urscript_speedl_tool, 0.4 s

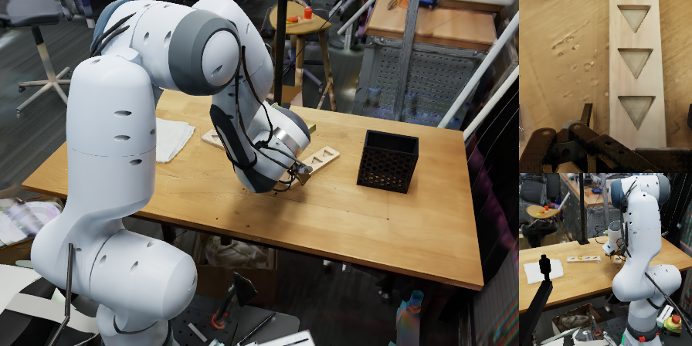R 96 784 881, 37 87 33, 68 -1 -74, 88. Camera 805, 0 66 75, 100 -1 0

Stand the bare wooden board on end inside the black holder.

speedl(in_tool([-0.009, 0.001, 0.016, -0.01, -0.01, 0.01]), a=5)
rq_move(69)
